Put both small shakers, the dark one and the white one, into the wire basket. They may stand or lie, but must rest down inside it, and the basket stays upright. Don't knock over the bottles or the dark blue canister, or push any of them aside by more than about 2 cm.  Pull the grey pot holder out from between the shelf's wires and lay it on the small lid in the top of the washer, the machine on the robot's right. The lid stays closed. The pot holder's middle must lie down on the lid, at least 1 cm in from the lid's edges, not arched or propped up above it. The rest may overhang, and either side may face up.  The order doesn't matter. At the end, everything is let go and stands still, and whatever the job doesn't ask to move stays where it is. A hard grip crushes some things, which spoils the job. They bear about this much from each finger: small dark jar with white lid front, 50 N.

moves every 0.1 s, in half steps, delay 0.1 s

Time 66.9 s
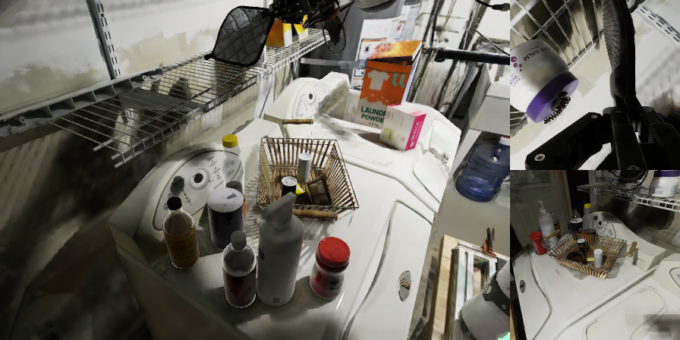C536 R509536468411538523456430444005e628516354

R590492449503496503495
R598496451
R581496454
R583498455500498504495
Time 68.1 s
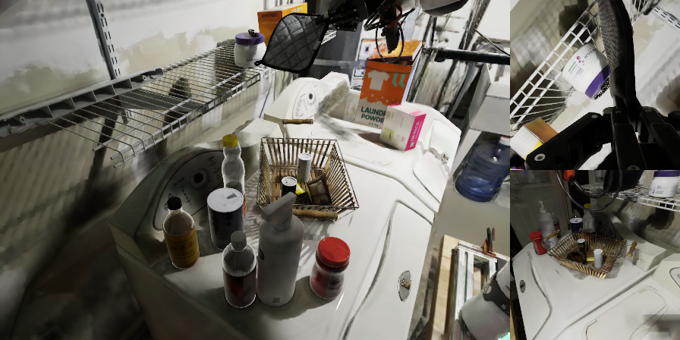C536 R546541465413539530451427453005e644512335

R571530483497514507495
R578540490495518507495
R564532488498514506495
R562536492498516506495
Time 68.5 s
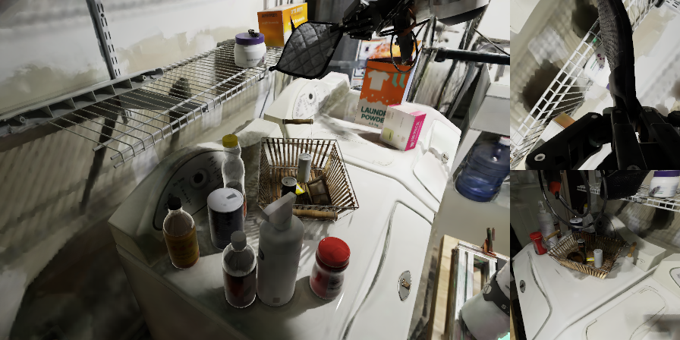C536 R557546466415539535449424460005e647512332

R563540497495520507495
R568550503495524507495
R555540498495520507495
R554544502495520507495
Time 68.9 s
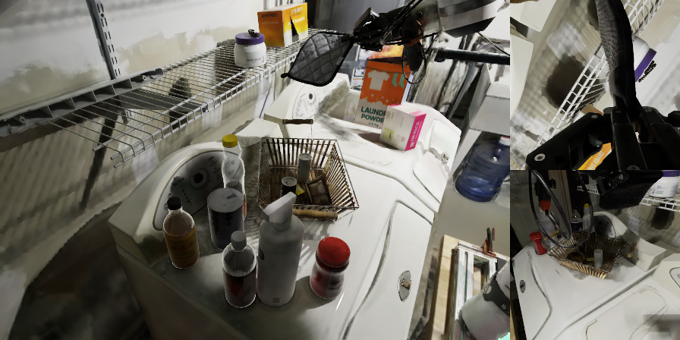C536 R566554468418539542446421470005e648512330

R554548506495522507495
R559556510493526506495
R546544505496520505495
R547548507496522505495
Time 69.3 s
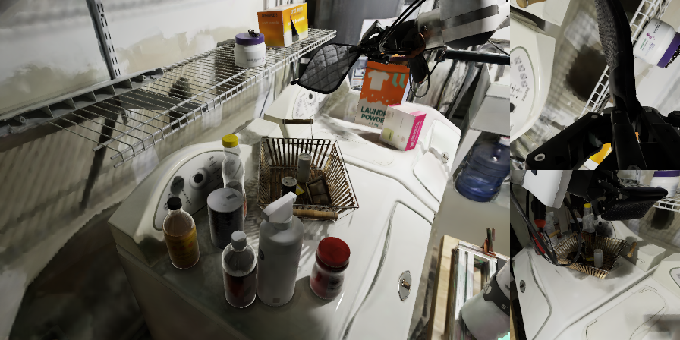C536 R573562471423540550445419481005e649512329

R549552513493524506495
R556562518491526505495
R545552513495520502495
R543556516495520502495
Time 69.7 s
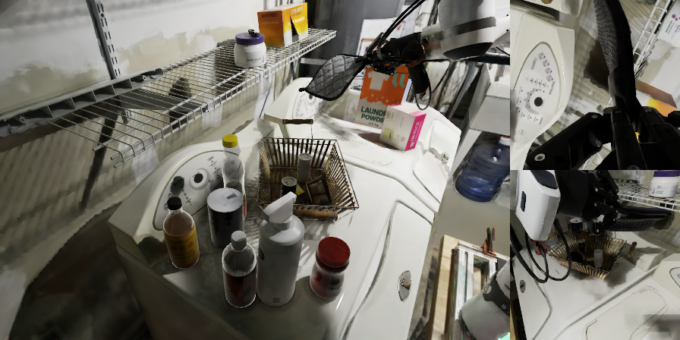C536 R581570474429541557446416492005e648512330

R546560520494522504495
R551568522494524504495
R542556518495518502495
R542560518496518500495
